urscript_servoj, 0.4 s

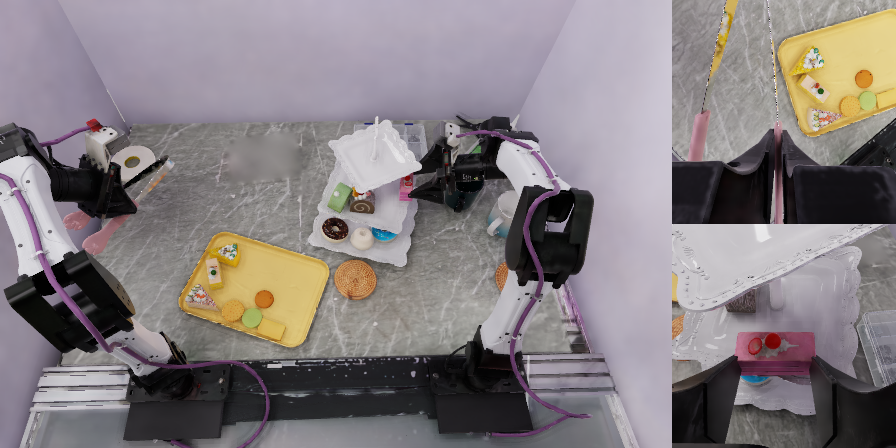R joints -6 107 83 -56 -73 -82, 382 -193 186, 15 95 -28, 99 -14 4, 61. L joints 33 89 94 -86 43 63, 279 376 257, 46 -52 -72, -60 -78 17, 5. Camera -192 7 941, 52 -3 -85, -3 -100 2
servoj([-0.1090, 1.8754, 1.4555, -0.9860, -1.2808, -1.4360]) # right
rq_move(84) # right
servoj([0.5773, 1.5567, 1.6354, -1.5062, 0.7566, 1.1027]) # left
rq_move(240) # left

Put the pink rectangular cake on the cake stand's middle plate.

servoj([-0.0998, 1.8520, 1.4061, -0.9546, -1.3526, -1.3985]) # right
rq_move(198) # right
rq_move(255) # left
